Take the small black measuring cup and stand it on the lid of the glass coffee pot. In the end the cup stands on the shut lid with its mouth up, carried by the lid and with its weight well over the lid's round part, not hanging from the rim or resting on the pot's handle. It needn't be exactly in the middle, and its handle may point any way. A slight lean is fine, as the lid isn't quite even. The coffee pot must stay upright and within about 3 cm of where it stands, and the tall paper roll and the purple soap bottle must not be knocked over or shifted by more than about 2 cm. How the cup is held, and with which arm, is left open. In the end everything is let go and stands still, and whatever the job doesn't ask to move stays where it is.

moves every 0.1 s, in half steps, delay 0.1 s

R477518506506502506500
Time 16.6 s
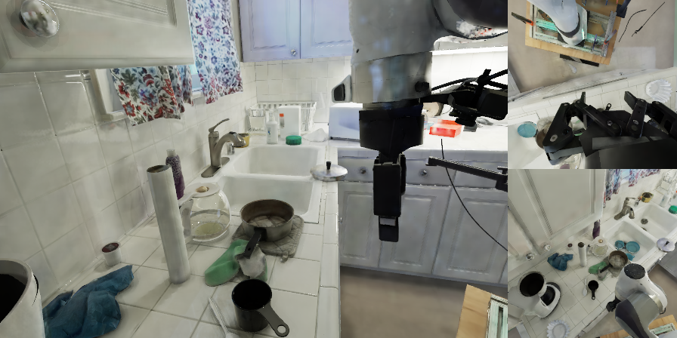C521 R544555332508599489452494412083e652492302

R452534511509504511500
R431552516515504517500
R422562515517506518500
R426562517517508518500
R426562517515508520500
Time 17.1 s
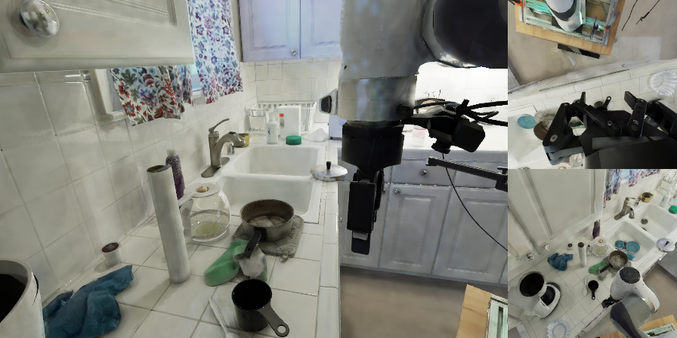C521 R535562334500600495452496412083e650491303

R426562520515508520500
R429558520515510520500
R431562521515510520500
R429564522515510520500
R432564522515508520500
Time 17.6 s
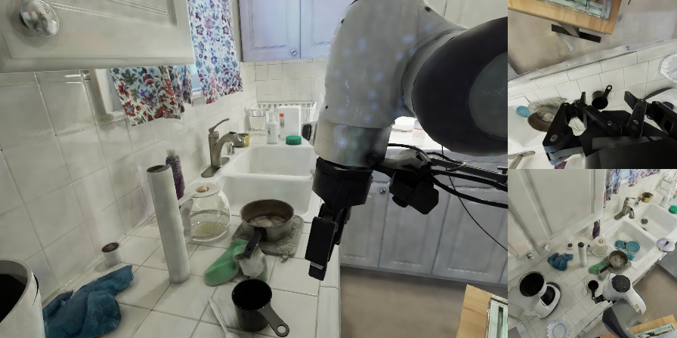C521 R521573336487599504450497414083e645489303

R434568523515508520500
R437568522517508518500
R443566524517508518500
R458548520513508513500
R468544519511506512500
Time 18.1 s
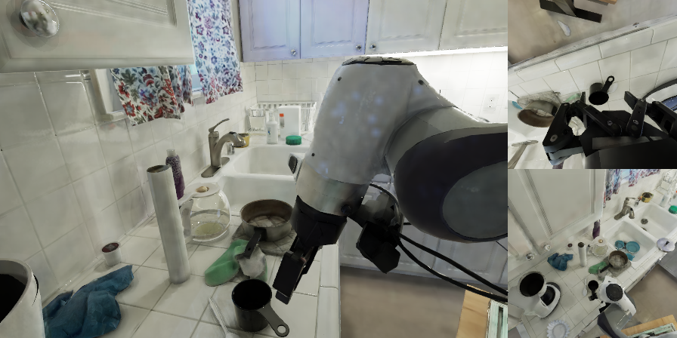C521 R510585338476596513447498415083e636487304

R473538518512506511500
R476536518512506511500
R480532515510504509500
R483528515509504508500
R485522514507504507500
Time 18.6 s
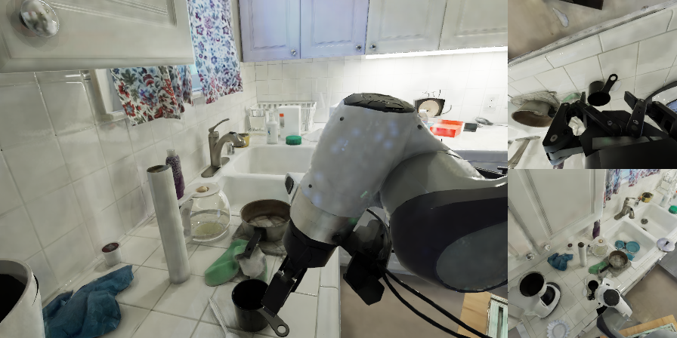C521 R505593340470594518445499416083e630486304

R488520514507504507500
R488518514506504506500
R489518512506504506500
R489516512506504506500
R491510510507502504500
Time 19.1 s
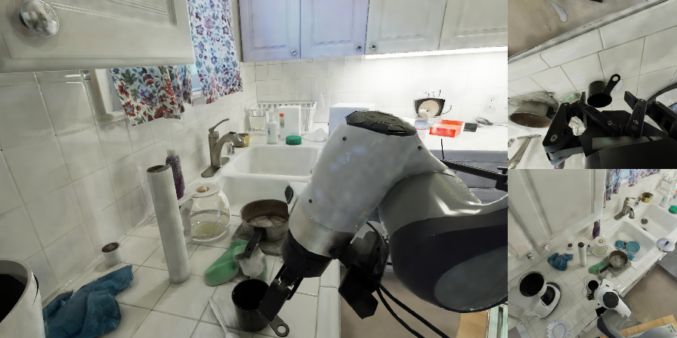C521 R504596341468592521444499417083e627485305

R494506508
R494502508
R497500508
R497498508
R497498508
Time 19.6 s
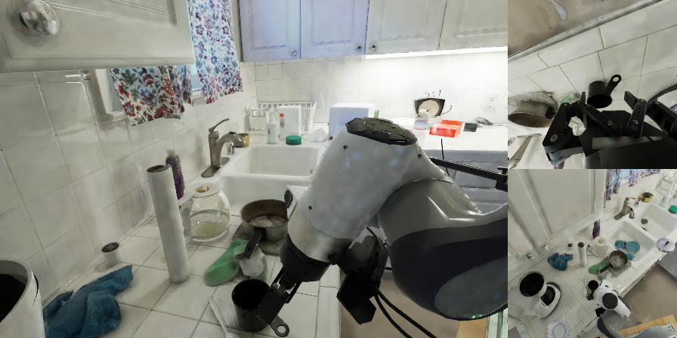C521 R503597341467592522444500417083e625485305

R497500508
R501500506
hold
hold
hold
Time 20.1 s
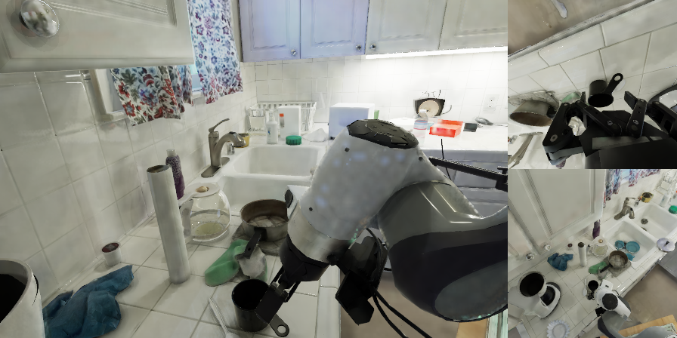C521 R503597342467591523444500417083e624485304

hold
R481516514
R464532524
R462538525
R457544521494500498500
R453540516491500499500
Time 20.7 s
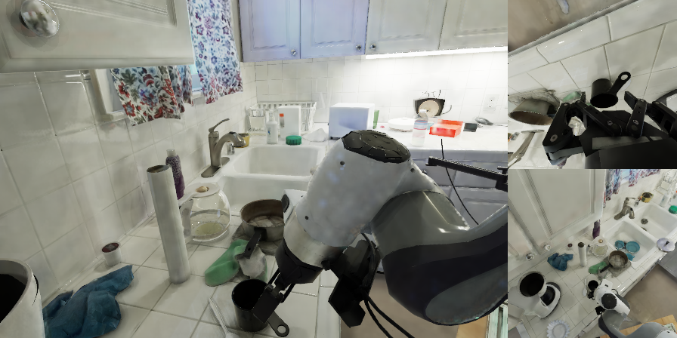C521 R501601345466590526443503418083e620485305

R457532510493500500500
R457522510493500500500
R460514509493500500500
R462508510
R464504510
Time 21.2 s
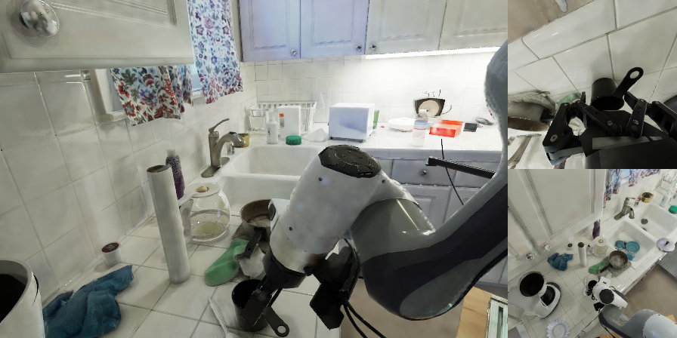C521 R496606349467591525443502418083e610484312

R467504509
R469504510
R469502510
R472502510
R477500506
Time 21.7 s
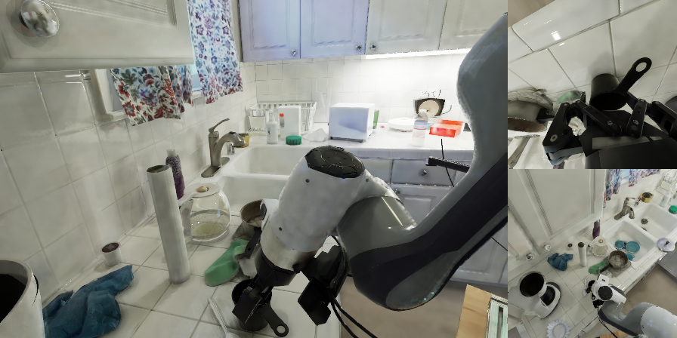C521 R493607351467591524443501418083e606484316

R482500502
R484498499
R487496498
R487496498
R487496501
